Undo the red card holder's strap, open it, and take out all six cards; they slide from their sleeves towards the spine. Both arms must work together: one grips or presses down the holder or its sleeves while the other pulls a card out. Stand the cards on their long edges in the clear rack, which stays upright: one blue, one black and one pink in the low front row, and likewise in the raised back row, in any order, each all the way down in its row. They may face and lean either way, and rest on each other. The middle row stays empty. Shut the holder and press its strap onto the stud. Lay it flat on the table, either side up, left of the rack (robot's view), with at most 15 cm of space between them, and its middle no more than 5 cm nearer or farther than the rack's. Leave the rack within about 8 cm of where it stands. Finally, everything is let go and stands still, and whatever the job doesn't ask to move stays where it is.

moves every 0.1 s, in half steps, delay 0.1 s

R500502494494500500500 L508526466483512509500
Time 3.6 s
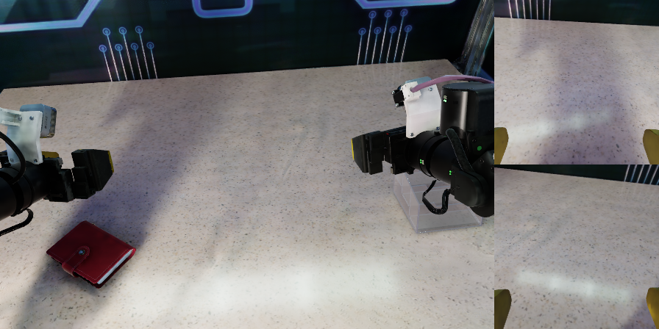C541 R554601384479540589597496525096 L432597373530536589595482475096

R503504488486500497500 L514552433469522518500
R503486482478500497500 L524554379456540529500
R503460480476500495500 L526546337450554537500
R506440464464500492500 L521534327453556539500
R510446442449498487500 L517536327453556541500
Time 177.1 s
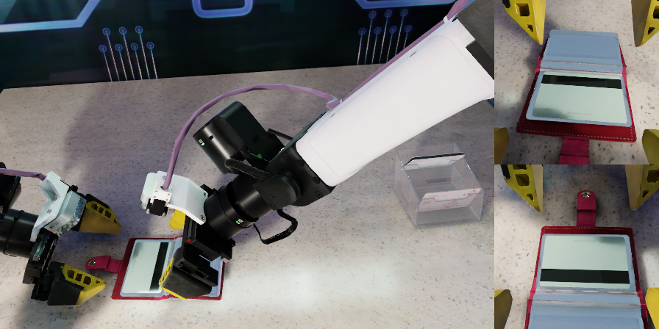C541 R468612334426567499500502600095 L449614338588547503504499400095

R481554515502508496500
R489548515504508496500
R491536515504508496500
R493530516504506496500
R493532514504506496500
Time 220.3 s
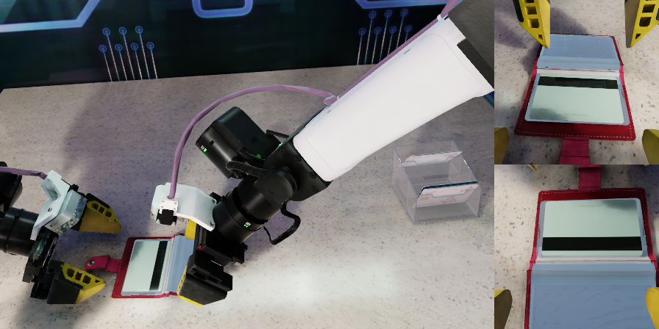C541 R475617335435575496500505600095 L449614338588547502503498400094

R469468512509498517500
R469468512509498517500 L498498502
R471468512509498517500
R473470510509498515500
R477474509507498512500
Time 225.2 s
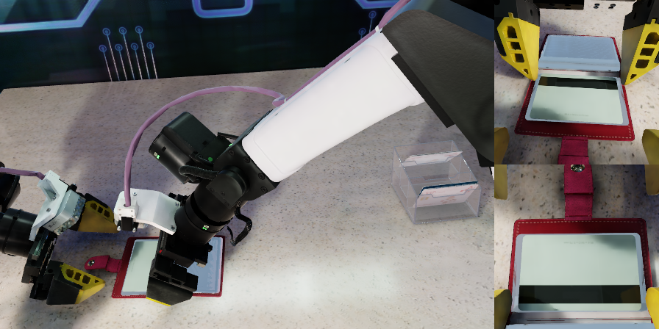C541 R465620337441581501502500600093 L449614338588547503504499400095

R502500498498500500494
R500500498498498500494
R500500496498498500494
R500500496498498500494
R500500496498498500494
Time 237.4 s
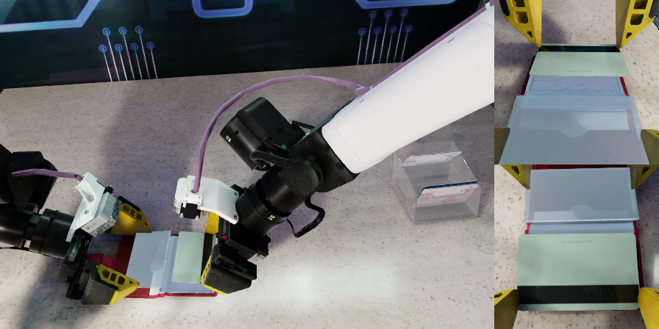C541 R483615336436577499501501600084 L460615337588547500501498400091

hold
hold
hold
hold
L500500500502500500514
L500500498500500500505
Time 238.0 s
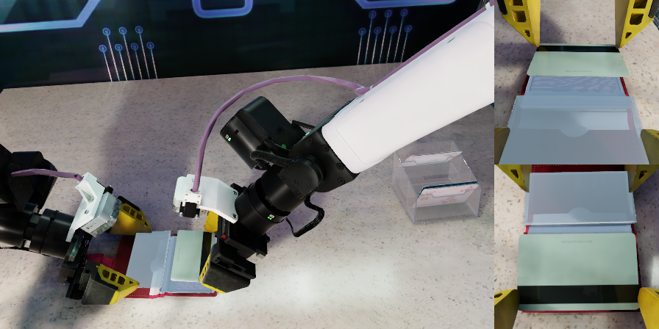C541 R482615337436576500501501600084 L460615337588547500501498400092

L500498496
L500494494498500500500
L502484498
L504472500
L522462507500498500500
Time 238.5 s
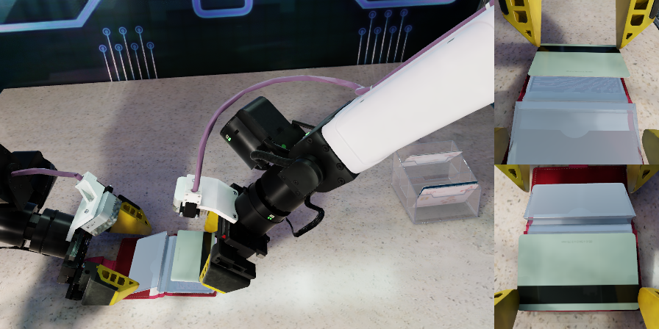C541 R482615337436576500501501600084 L460614338588547500501498400094

L537458514
L557468514502498500483
L567482512504498500483
L560498506504498500462
L548512499504498502471
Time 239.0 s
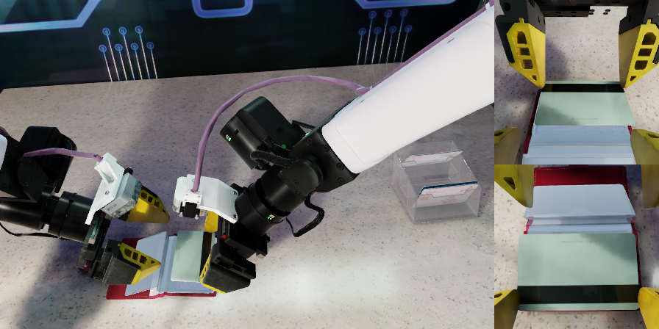C541 R482615337436576500501501600084 L471608338589545498499498400065

L528520502504496504485
L516524503506498504500
L506528504504498504500
L500534500
L498538494500498506500
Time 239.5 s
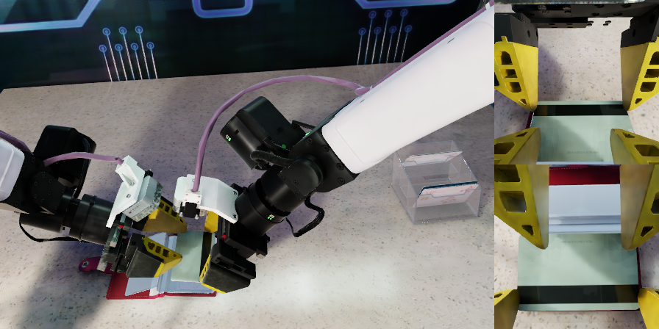C541 R482615337436576500501501600084 L475609338590545500500500400050

L497536492498500506500
L498528494498500506500
L498526494498500506500
L496524496500500506500
L496524496500498506500
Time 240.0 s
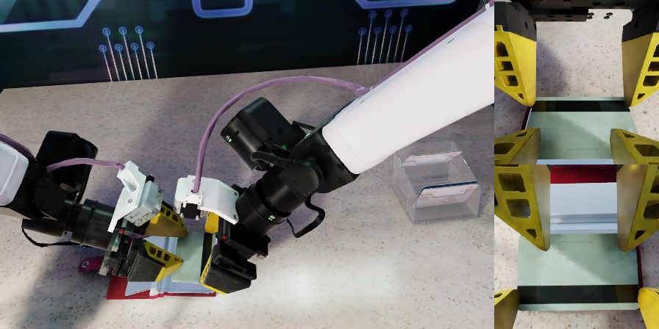C541 R483615336436577500501501600084 L475611338590544499500499400050

L498524496500500506500
L496524494498498506500
L496522494498498508500
R496496500 L494518494498498508500
R496494500 L494516494498498508500
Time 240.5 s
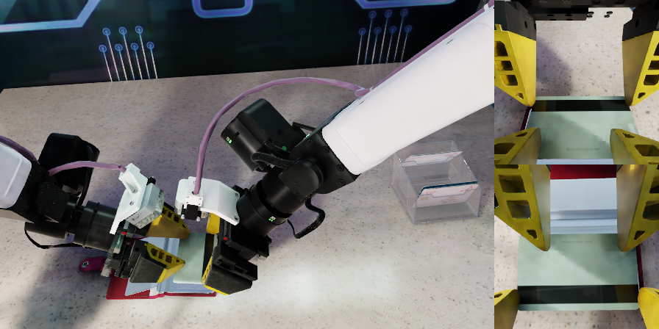C541 R483616337437577500501501600084 L475612338590544499499500400050

R494494500 L494516494498498508500
R496494500 L494514496498498506500
R496494500 L494510496
R496494500 L496508498
R496494502 L496506498
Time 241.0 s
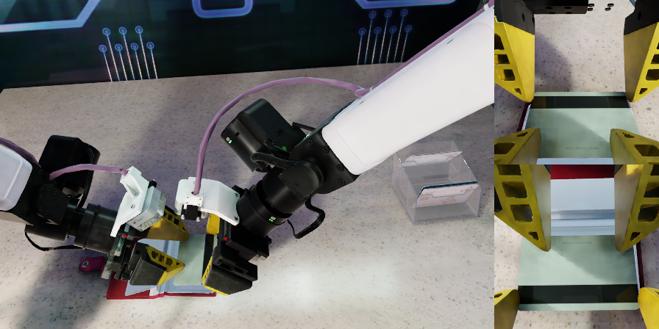C541 R483616336437577500501501600084 L475613338589546500500500400050

R496494502 L498504498
R496494502
R496494502
R496494502
R496494502
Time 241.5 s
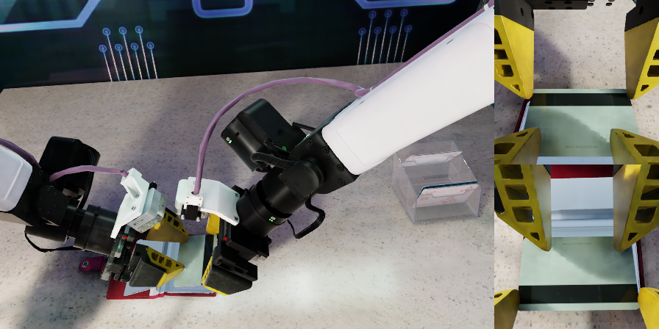C541 R483616336437577500501501600084 L475614338589546500500500400050

R496496502
R496496502
R496496502
R496496502
R496496502
R496496502
R498496502
R498496502
R498496502 L494496494498502500500
R498496502 L489494485494504502500
R498496504 L473486482494504506523
R498496506 L459476487496504508523
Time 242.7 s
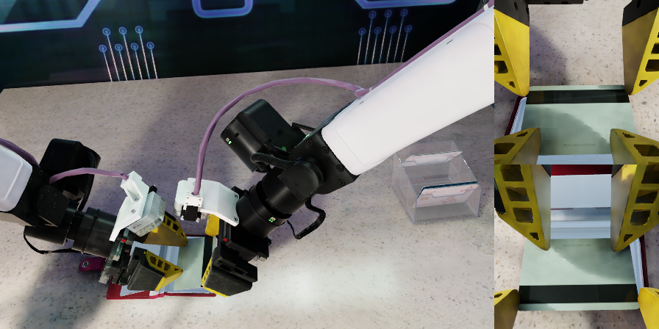C541 R483615336436577498500502600084 L474615336588548498498498400055

R498496508 L454468503500500506535
R500498506 L455460519508498504523
R508508500 L476456527514498499512
R512514495496502494500 L492452534518498493500
R514514495496502494500 L504452534519500489500
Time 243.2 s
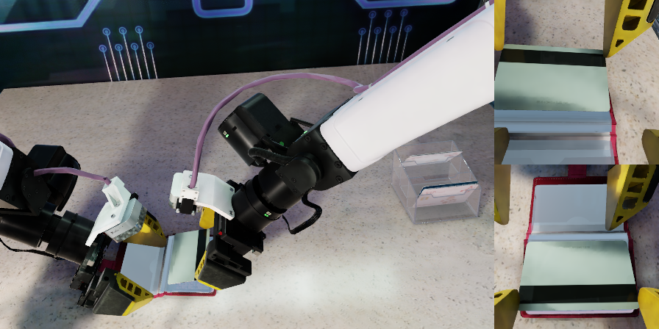C541 R481613337434575500500500600084 L466616333583555495500491400094

R514514495496502494500 L508452537519500487500
R512514495496502494500 L508450537519500487500
R512512493496502494500 L508450537519500487500
R512512493496502494500 L508452537519500485500
R510512493496502494500 L508450539519498485500
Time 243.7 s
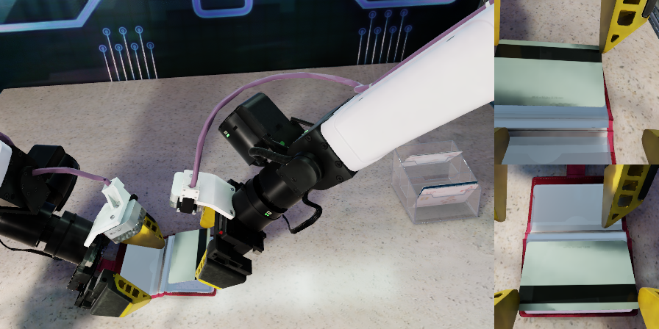C541 R481613337434575500500500600084 L465616333582557494499491400094

R510512493496502494500 L508454533517498485500
R510512493 L511464521513500487500
R508508495 L509480511507500490500
R504504496 L506490506502500494500
L504496506
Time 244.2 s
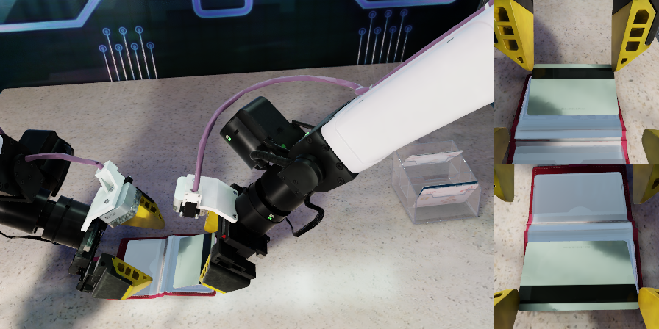C541 R483615337436577500501501600084 L466610336585552498499498400094

L502498504
L502500504
hold
hold
hold
